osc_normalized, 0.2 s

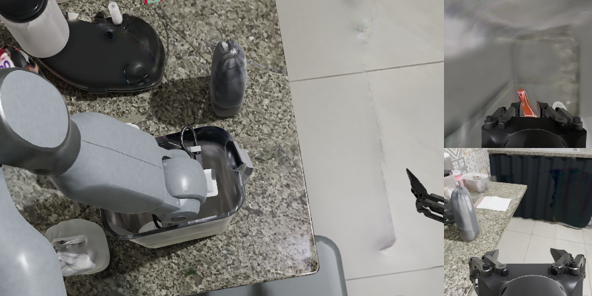R 310 -328 243, 81 22 -54, 27 -96 2, 89. L 350 116 49, 16 11 -98, -98 -4 -17, 29. Camera 115 33 1337, 23 -3 -97, -14 -99 0

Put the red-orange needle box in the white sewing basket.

[0.000, 0.000, 0.000, 0.000, 0.000, 0.000, -1.00, -0.002, 0.042, -0.002, 0.009, -0.003, 0.023, 0.37]
